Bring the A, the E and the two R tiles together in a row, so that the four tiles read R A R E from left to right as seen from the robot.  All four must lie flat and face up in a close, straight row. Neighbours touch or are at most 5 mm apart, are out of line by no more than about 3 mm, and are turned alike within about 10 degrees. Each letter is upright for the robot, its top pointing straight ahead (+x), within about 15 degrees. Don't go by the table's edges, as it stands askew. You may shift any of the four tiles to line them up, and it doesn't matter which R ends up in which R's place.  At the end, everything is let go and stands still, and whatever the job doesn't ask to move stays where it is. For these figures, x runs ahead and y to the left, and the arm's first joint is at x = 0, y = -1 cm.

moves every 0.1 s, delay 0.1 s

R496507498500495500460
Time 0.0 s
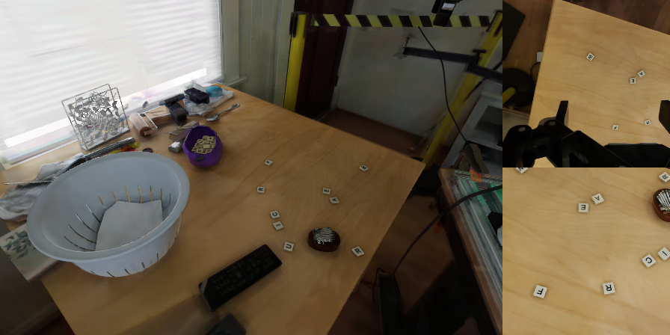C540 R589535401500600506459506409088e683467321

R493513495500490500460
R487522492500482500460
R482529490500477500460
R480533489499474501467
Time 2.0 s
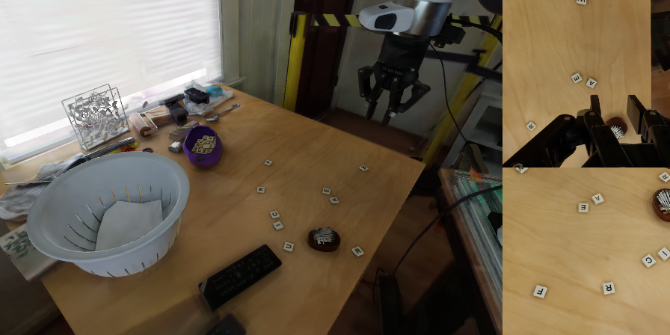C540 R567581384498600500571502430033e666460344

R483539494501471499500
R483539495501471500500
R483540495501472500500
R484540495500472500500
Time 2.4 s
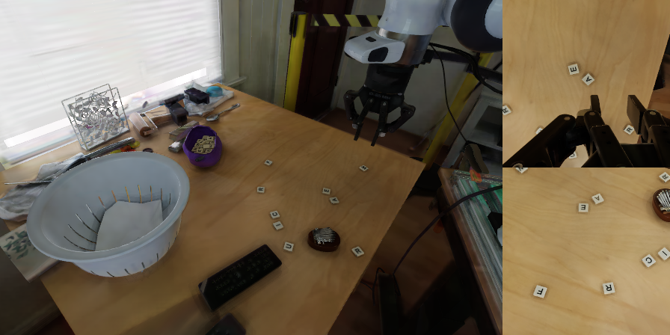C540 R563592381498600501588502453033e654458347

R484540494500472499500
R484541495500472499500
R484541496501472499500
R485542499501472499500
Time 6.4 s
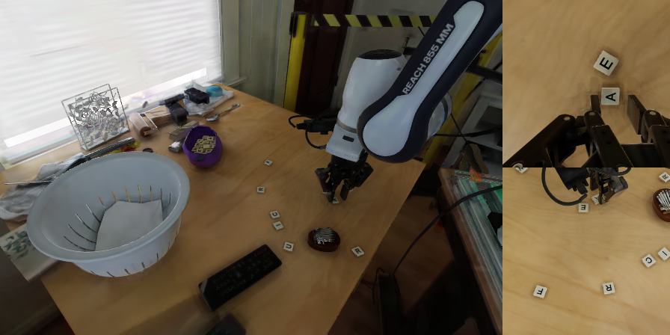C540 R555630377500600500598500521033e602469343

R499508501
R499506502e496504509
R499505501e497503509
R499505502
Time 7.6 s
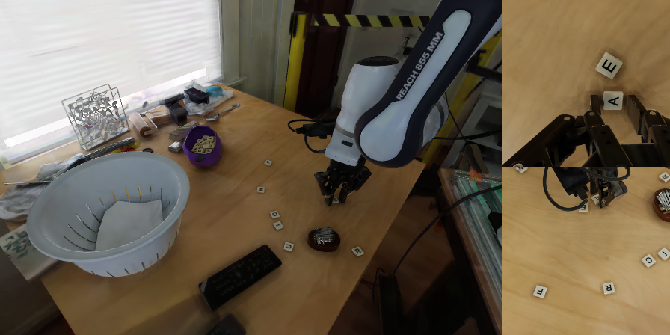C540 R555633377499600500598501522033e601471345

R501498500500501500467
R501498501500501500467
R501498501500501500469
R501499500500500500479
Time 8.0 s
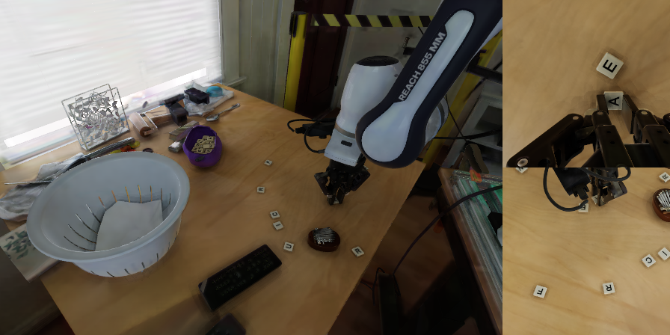C540 R555633377500600500598500521018e601470345

R502496499499500500483
R502496498499500500483
R502496498499500500483
R502496498
R502497498
R502497498
R502497497
R502490497
R502484497
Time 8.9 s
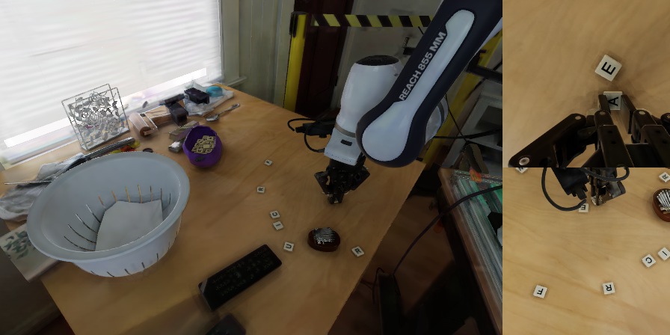C540 R555632378499600501598500521018e602470345

R491477498499503500490
R480473497499506500490
R467478496499509500490
R456485497499510500490
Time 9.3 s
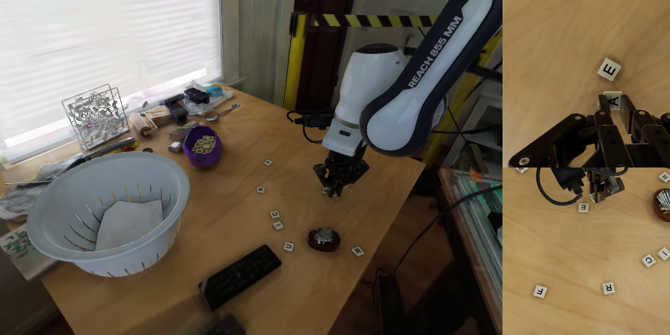C540 R551626379499600501599501516018e605468344

R455493499499509499490
R453500503500509498490
R451505506500509498490
R452509507501508497490e466521498
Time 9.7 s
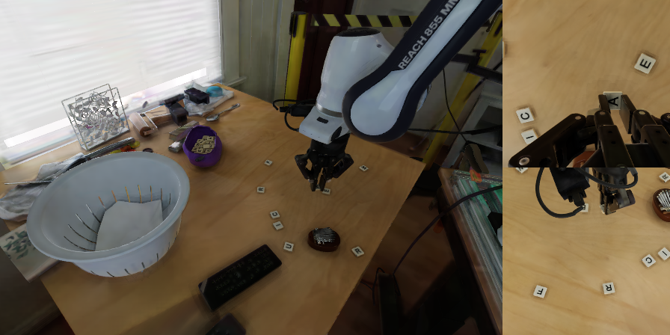C540 R539621378497600499600503507018e604468342

R450512507501509497490
R448513505501509497490
R449513504500509497490
R450513504500508497490
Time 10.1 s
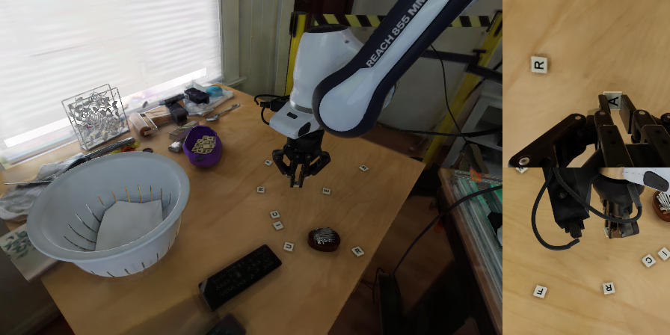C540 R526621380498600500600502497018e598472342

R454514503500507497490
R458514501500506497490
R467514499500505498490
R472516498500504498490
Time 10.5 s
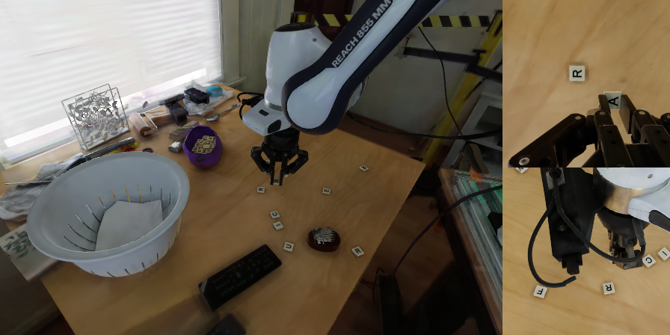C540 R515621382498600501600502490018e592476341

R477517497500503498490
R479517496499502498490
R482516496
R486517495
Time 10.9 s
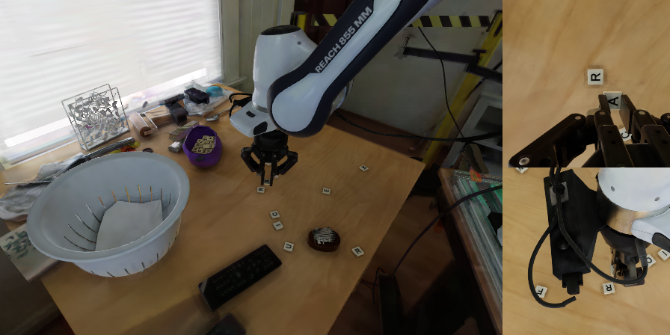C540 R511622383499600502599501488018e589479341

R489519495
R492519494
R492520494
R492520494
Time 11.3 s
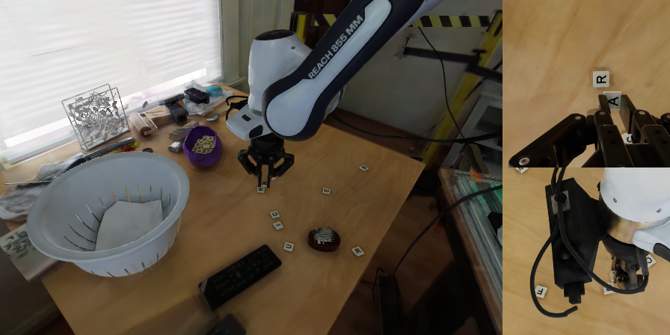C540 R510624383500600502599500488018e587481341

R492517494
R492515495
R491513495
R491512495
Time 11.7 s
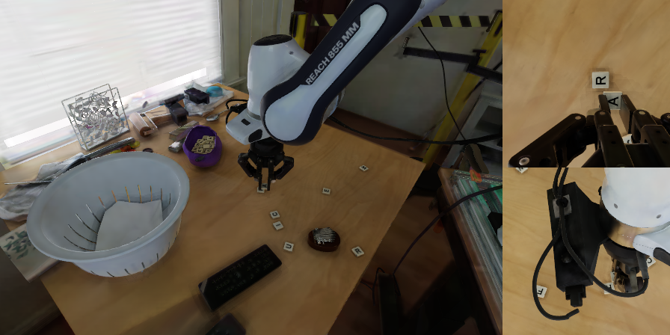C540 R510626382501600502599500488018e586482341

R491512495
R493511496
R495508498
R497505500
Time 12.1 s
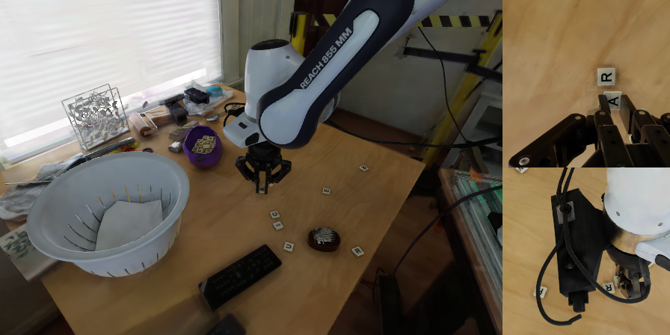C540 R508629381501600500599500487018e585484341

hold
R500498501
R501497500
R501497500
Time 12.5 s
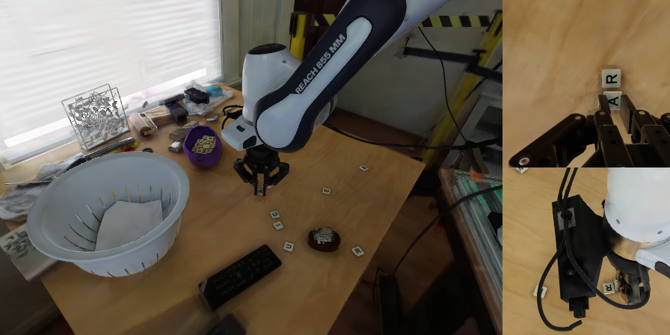C540 R508630381500600500599500487018e584485341

R502497499
R502497499
R502497499
R502497499
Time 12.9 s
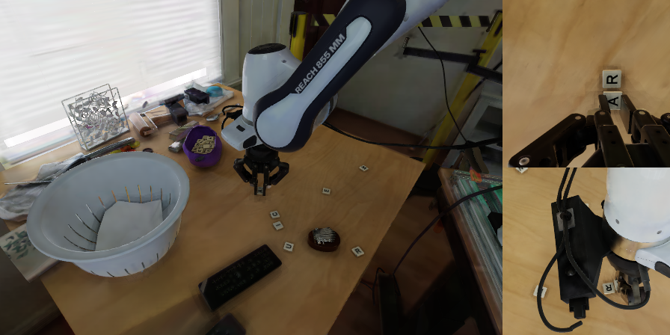C540 R507629381500600500599500488018e584485341

R502497499
R502497499
R502498499
R503499499
R503500499
R503500499
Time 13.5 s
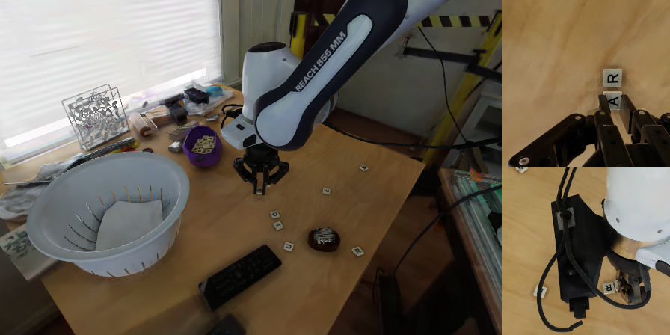C540 R508629381500600500599500487018e584485341

hold
hold
hold
hold
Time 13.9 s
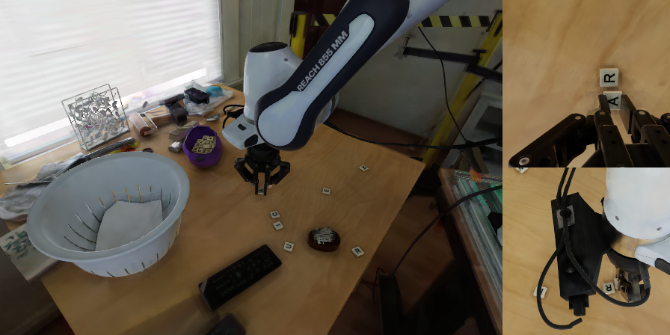C540 R508629381500600500599500487018e584484341

hold
R499503500
R498506500
R498507500
R498509500
R497510500
R497510501
R497511502
R496510503
R496510503
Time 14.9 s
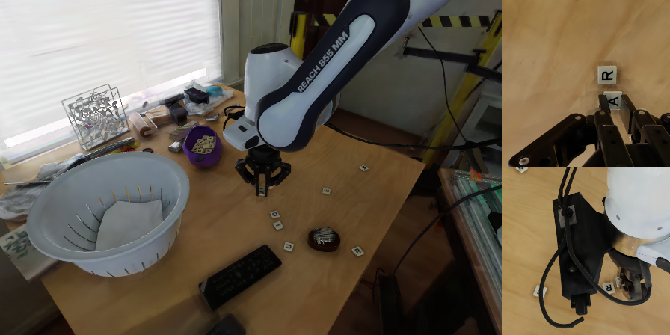C540 R509630380501600499599499488018e584485341

R496509503
R495509503
R496508503
R496506503
R495503502
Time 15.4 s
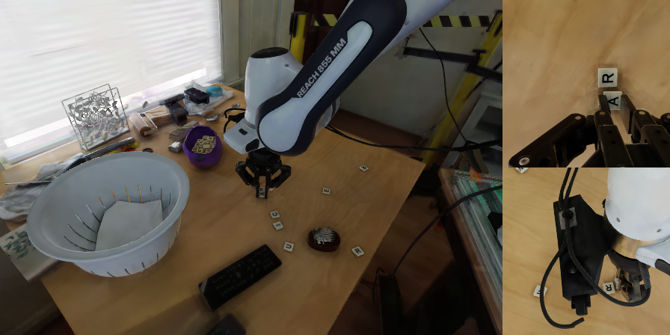C540 R509632381500600500599500487018e583486341

R495501502
R496499501
hold
hold
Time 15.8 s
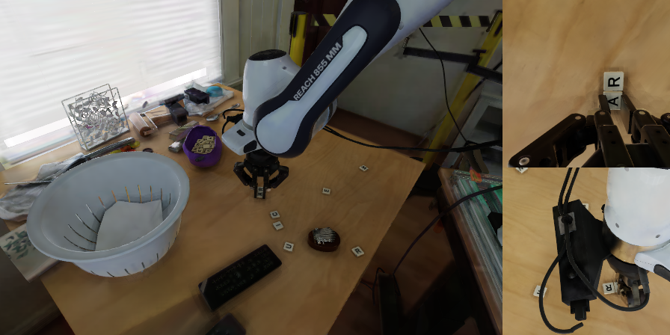C540 R507632381500600501599500487018e582487341

R502499499
R502500499
R502500499
R502500499
R502500499
R502500499
R502500499
R502500499
R502500499
R502499499
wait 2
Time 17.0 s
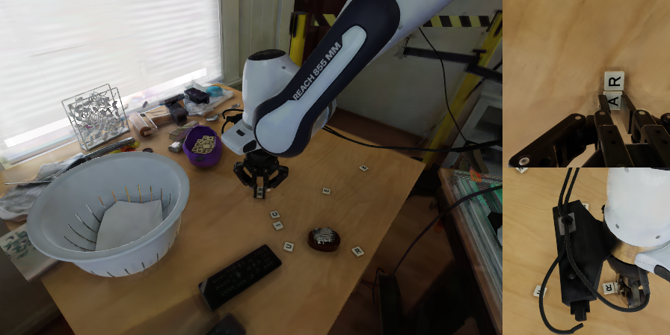C540 R507632381500600500599500487018e582487341

hold
R501499500500501500537
R501499500500501500537
R501499500500501500537
R501499500500501500528
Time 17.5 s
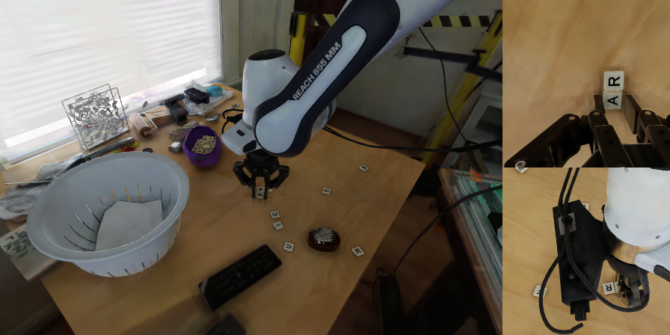C540 R507632381500600500599500487035e582487341

R502491500500501500519
R502483500500501500510
R516478502500503500500
R531475504501505500500
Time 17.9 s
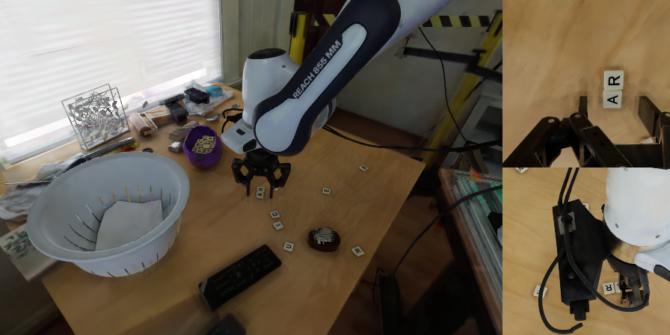C540 R507630381500600500599500487054e584485341

R533478503501505500500
R541483502501505500500
R545488501501506500500
R550492502502506501500
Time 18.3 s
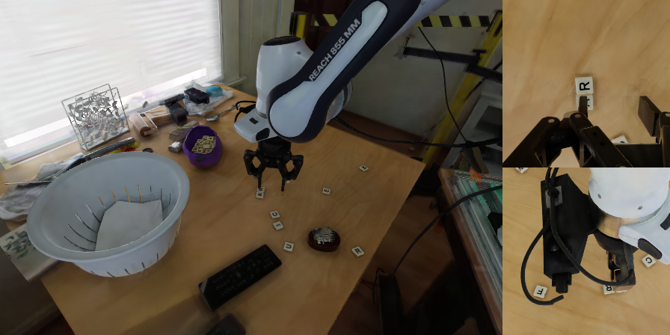C540 R518627383502600498598498482054e589480342

R538494502503505502500
R539494503503505502500
R540493503502506502500
R544493504502506502500
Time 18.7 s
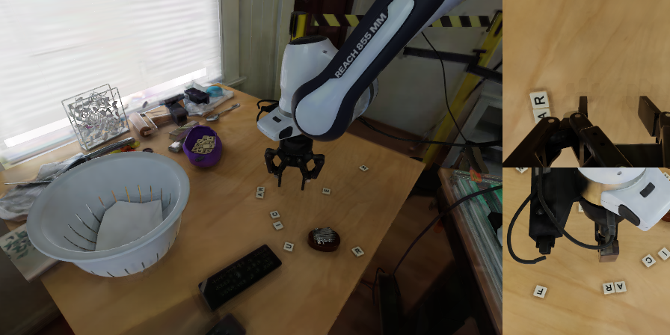C540 R530627384503600498597497478054e594475343

R535492504502505503500
R536492504502505503500
R535492504502505503500
R536493505502505503500
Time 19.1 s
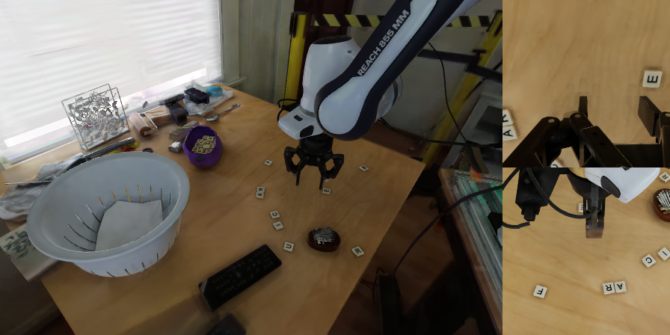C540 R542627385503600499596497472054e598472343

R528493504502503503500
R522497504502502503500
R516501504502502503500e510495508
R513504504502501503500e506497508
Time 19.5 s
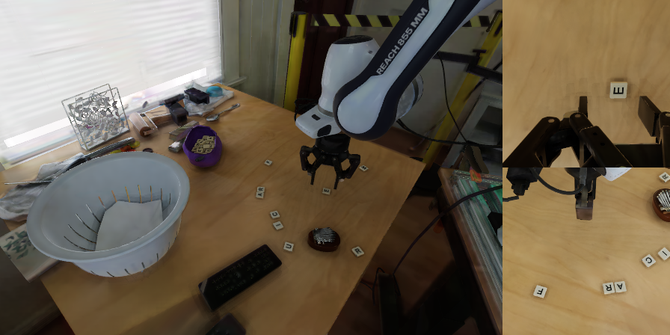C540 R550627386503600499595497468054e601470345

R509503504502501503500
R504504504502500503500
R499504503502500503500
R497504502502499503500
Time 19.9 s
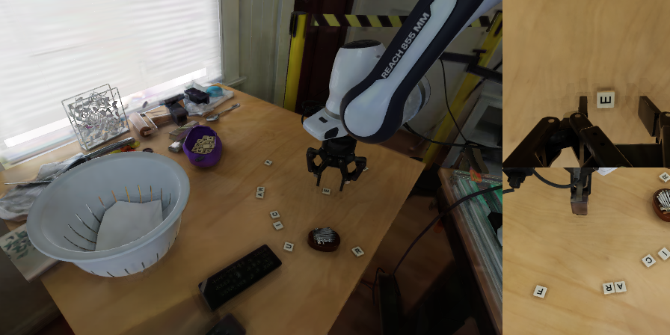C540 R553629386502600498594497467054e602470346

R497506503503499503500
R497508504503499502500
R498509505503499502500
R498509506503499501500
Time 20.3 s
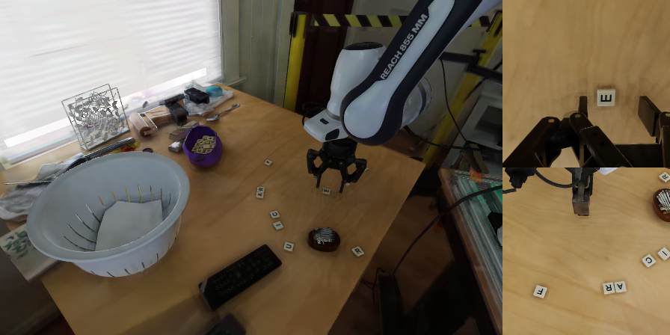C540 R553630385501600498594498467054e601471347

R497508506503499501500
R497507506503499501500
R495505506503499502500
R495504507503499502500
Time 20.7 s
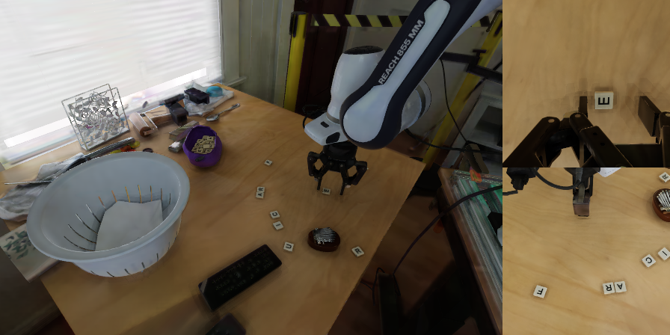C540 R553631385502600498594498467054e600471347

R495503507503499502500
R495503507503500502500
R495503507503500502500
R496503505
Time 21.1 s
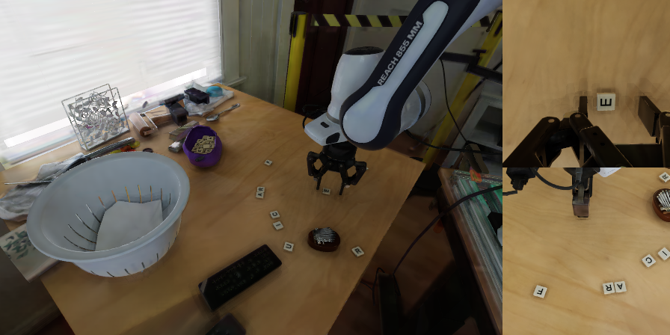C540 R553632386500600499594499467054e600472347

R498503503
R498502502
R498500501
R498499501
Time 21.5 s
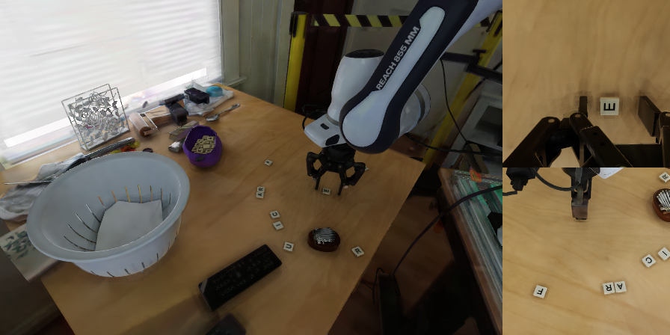C540 R553633387500600501595500467054e599472348

hold
hold
hold
hold
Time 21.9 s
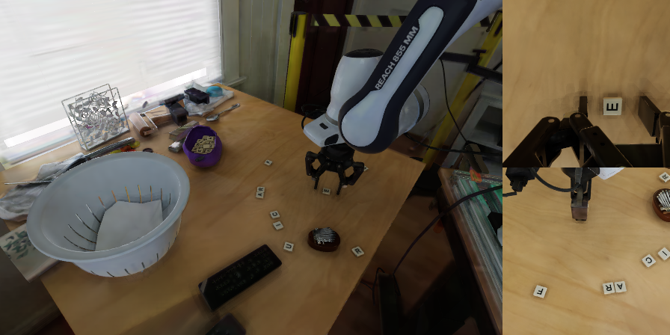C540 R552632387500600501595501467054e599472348

hold
R501500499499500499460
R501500499499500499460
R501500499499500499460
R501501499499500499460
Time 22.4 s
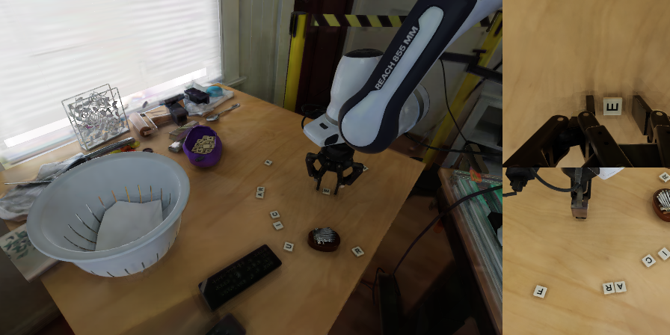C540 R552632387500600501595501467033e599472348

R501501499499500499467
R501501500499500499477
R500493500500499499483
R500485500500499500483
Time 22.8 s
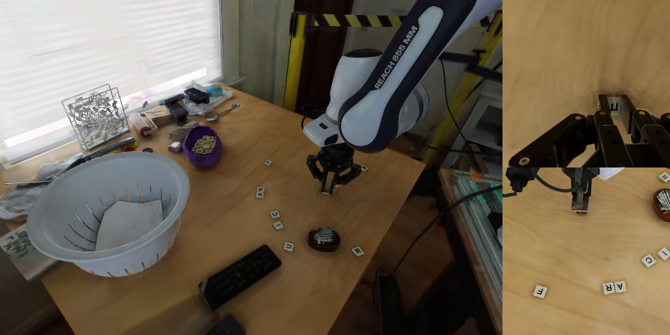C540 R552632387500600500594500467017e599472347

R487478502500497500483
R474472501500496500490
R473474499500497501490
R466480499500497501490
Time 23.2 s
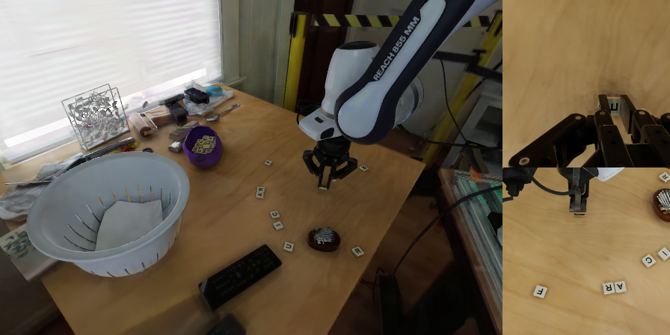C540 R547628389500600500596500472018e600471347

R463488500500496500490
R457493502501496499490
R466497503501497499490
R464502504502497499490
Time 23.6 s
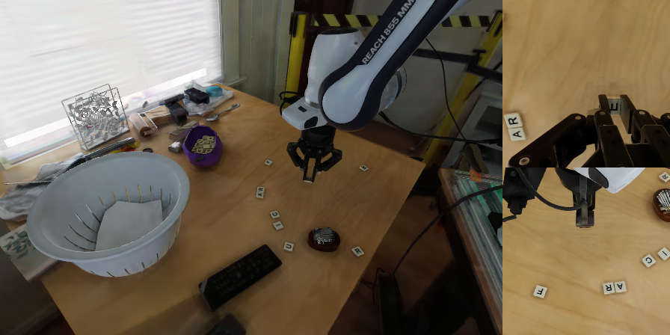C540 R536623390499600499597501476018e599472346

R461505504502496498490
R454505505502495498490
R463505503501497499490
R461505504501497499490e480517505
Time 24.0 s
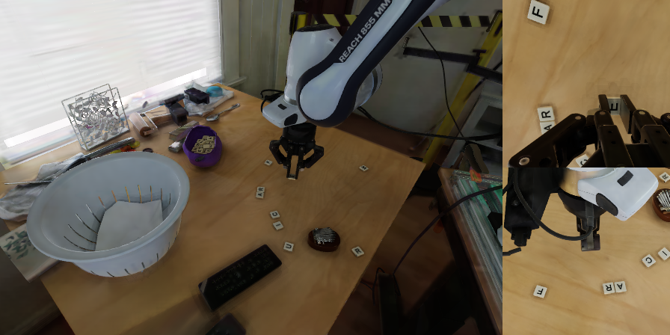C540 R525623391499600499598501481018e594475346

R464505504501497499490
R464504504501497499490
R469504504
R473506504501499499490
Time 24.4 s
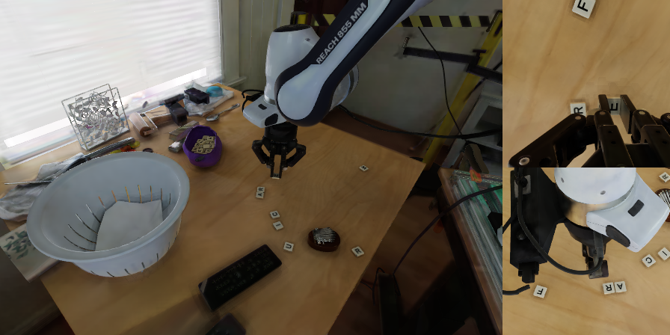C540 R516624392499600500599501485018e590480347

R477508503
R481508502501499499490
R484508502
R488509501
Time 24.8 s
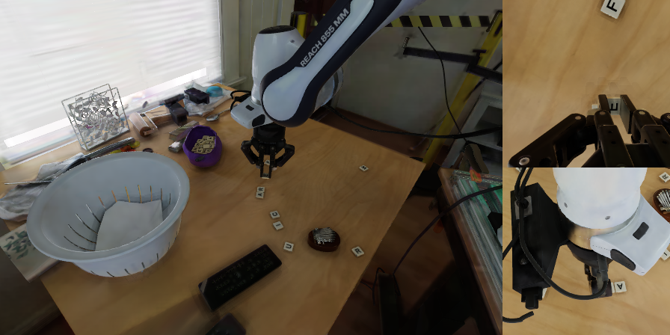C540 R510625393499600500599501487018e587483347

R492510500
R495510500
R497510499
R497509499
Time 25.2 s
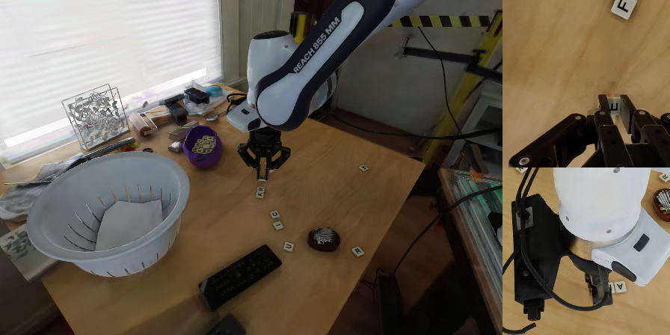C540 R510628393500600500599500487018e585485348

R496507499
R495504499
R495503499
R495502499
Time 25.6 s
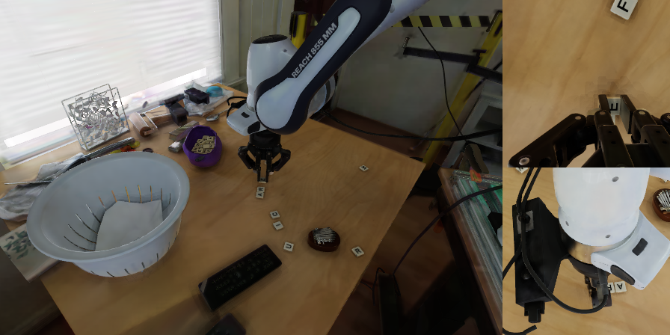C540 R510629393501600500599499487018e584486348

R495501499
R496501499
R496501499
R497501500
R498501501
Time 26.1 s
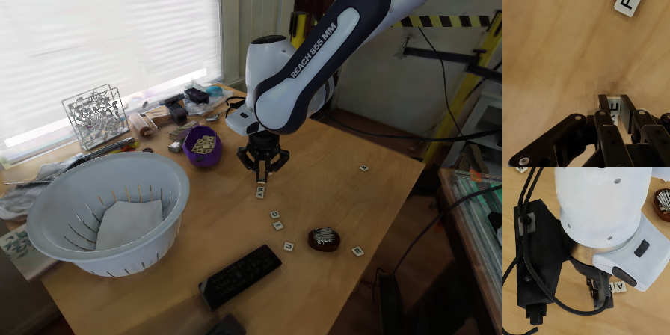C540 R509629393501600499599499487018e584486348

R499501501
hold
hold
hold
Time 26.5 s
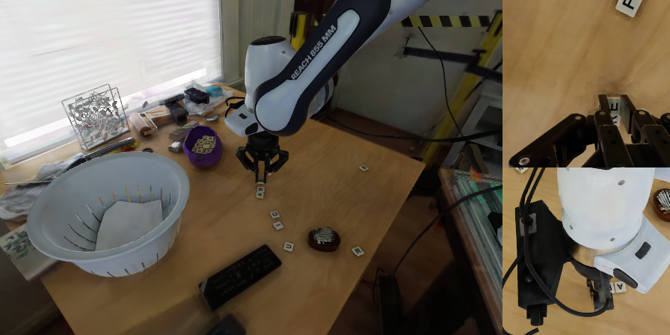C540 R508629393500600500599500487018e584486348

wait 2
R500502500
R499504500
R499506500
R499507500
R499506500
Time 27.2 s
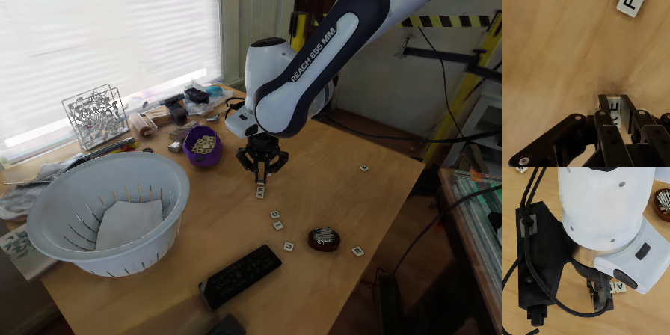C540 R509631393500600501599500487018e583487349

R498505501
R499503500
R500502500
R501501499
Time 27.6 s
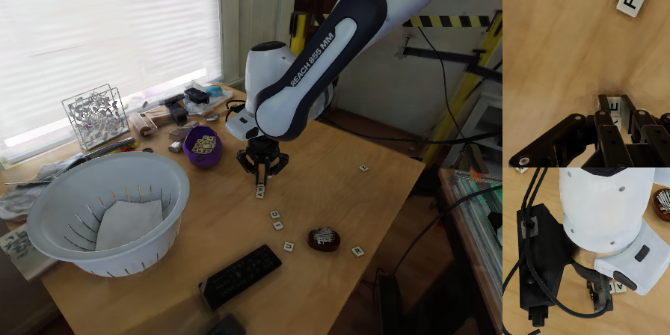C540 R509632393500600501599500487018e583487349

R502501498
R502500498
R502500498
R502500499
R502500499
R502500499
R502500499
R502500499
R502500499
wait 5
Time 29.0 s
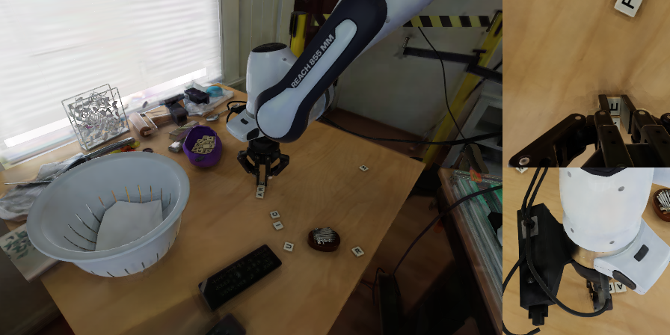C540 R509632393500600501599500486018e583488349

hold
hold
hold
hold
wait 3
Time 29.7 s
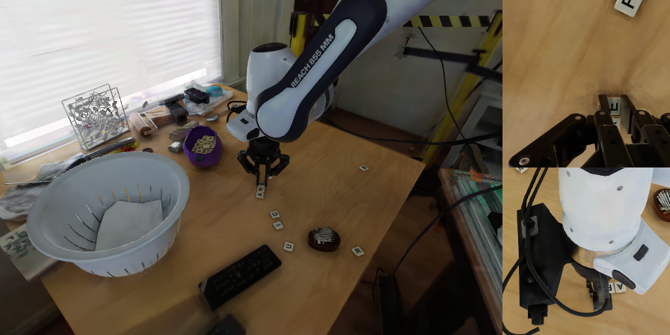C540 R509632393500600501599500486018e583487349

hold
hold
hold
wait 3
R499499500500500500534
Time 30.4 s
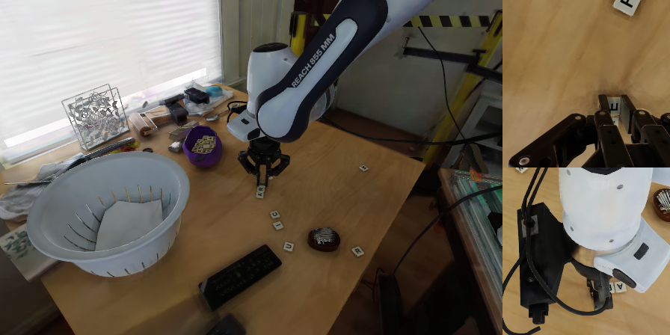C540 R510632393500600500599500487018e583487349

R499499500500500500534
R499499500500500500534
R500499500500500500525
R500492500500501500516
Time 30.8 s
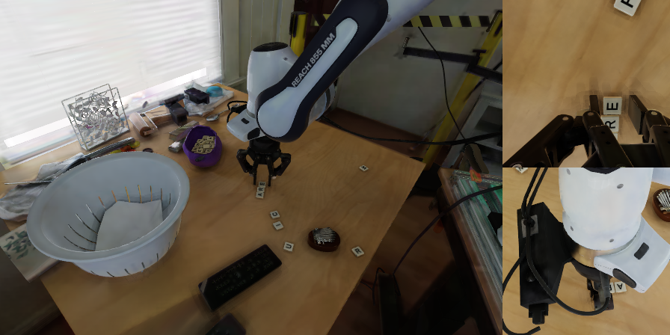C540 R509632393500600500599500487044e583487349

R500485500500502500507
R505473494500507499500
R512463489500513499500
R523464479500518498500
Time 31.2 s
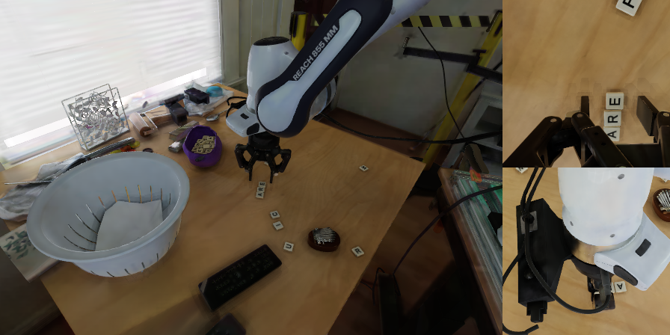C540 R509627393498600501599502483051e586484347

R532468470500520498500
R535476467499519497500
R539484465500519497500
R540489465500520498500
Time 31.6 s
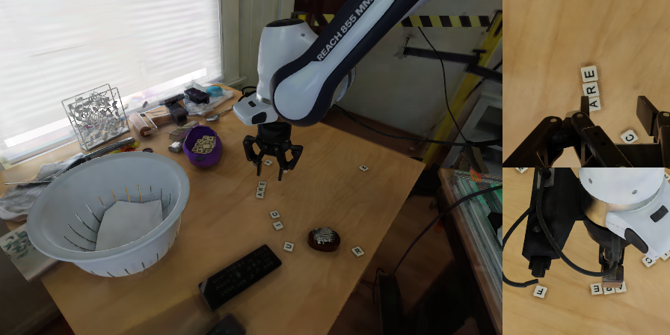C540 R516619384499600499594501466051e593476343

R538493469501519499500
R537495469502519499500
R536495469502520500500
R533495471502519500500
